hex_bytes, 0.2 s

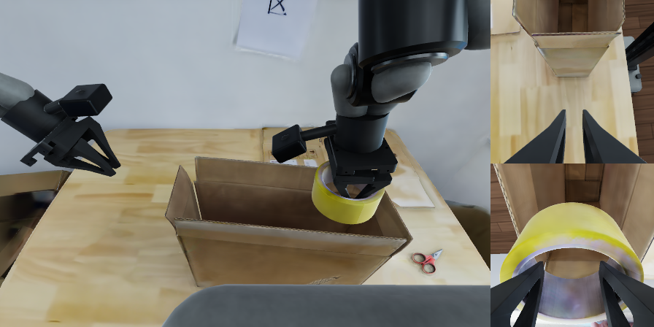R 162 291 228, 17 98 -10, 10 9 99, 49. L -214 290 265, 57 82 -5, -9 0 -100, 14. Base. Camera 671, 1 72 69, 100 -1 0

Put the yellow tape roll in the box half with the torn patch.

80D80E7EA7F08087F23E4800800800800800800D65800800800
